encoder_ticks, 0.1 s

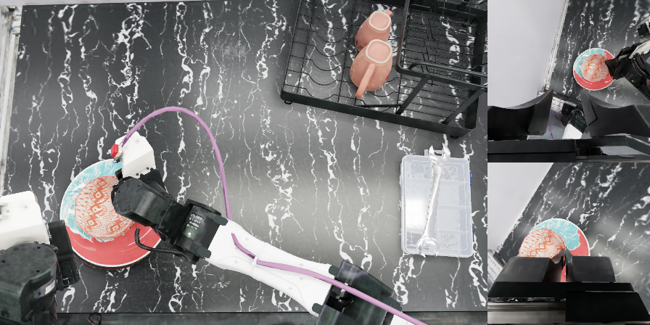R joints 63 133 114 -16 16 27, 314 250 121, 59 58 -56, 56 -80 -24, 4. L joints -15 51 80 -76 -32 -11, 181 344 302, 68 36 -64, 26 -93 -25, 60. Camera 123 39 1025, 25 0 -97, -1 -100 0
2766,3558,3340,1869,2225,2360,4,1875,2627,2955,1179,1680,1918,60

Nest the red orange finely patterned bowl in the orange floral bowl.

2768,3562,3340,1877,2225,2364,34,1875,2627,2955,1179,1680,1918,60
